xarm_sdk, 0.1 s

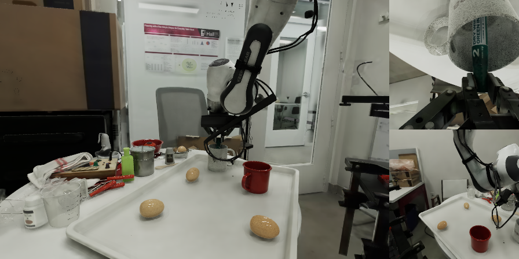R 628 -344 118, 13 -45 -89, 96 28 0, 20. Camera 349 492 326, 42 -89 -18, -90 -43 1
arm.set_servo_cartesian([628.5, -344.1, 118.5, -179.9, 27.7, 106.5])
arm.set_gripper_position(199)

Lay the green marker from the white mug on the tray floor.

arm.set_servo_cartesian([630.1, -343.8, 120.6, -180.0, 27.8, 106.4])
arm.set_gripper_position(0)
